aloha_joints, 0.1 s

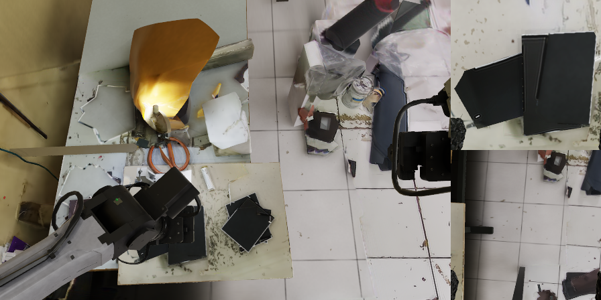R joints -13 77 98 -85 -7 -11, 271 -348 305, 46 3 -89, 1 -100 -2, 94. L joints -49 91 68 -59 -5 -49, 213 89 104, 16 -4 -99, -2 -100 4, 90. Camera 74 -30 799, 40 -2 -92, -4 -100 0
[-0.859, 1.586, 1.187, -1.030, -0.095, -0.849, 0.96, -0.222, 1.338, 1.706, -1.480, -0.117, -0.198, 1.00]

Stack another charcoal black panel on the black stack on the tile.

[-0.920, 1.649, 1.271, -1.074, -0.141, -0.942, 0.96, -0.222, 1.338, 1.706, -1.480, -0.117, -0.198, 1.00]
